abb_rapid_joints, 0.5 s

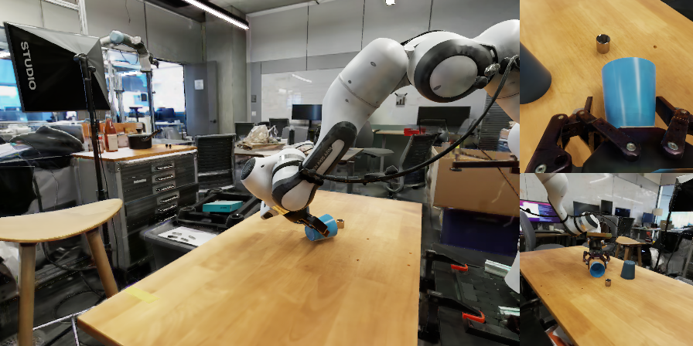R joints 35 49 -27 -97 -15 108 -41, 540 -33 29, -37 -65 -67, -87 49 1, 87. Camera 252 812 400, 51 -84 -20, -86 -52 0
MoveAbsJ [34.8,48.6,-27.3,-96.7,-15.3,108.2,-41.4], vmax, fine, tool0;
g_MoveTo 86.8;

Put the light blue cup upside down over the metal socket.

MoveAbsJ [35.0,48.7,-27.6,-96.9,-15.2,108.4,-41.4], vmax, fine, tool0;
g_MoveTo 87.3;
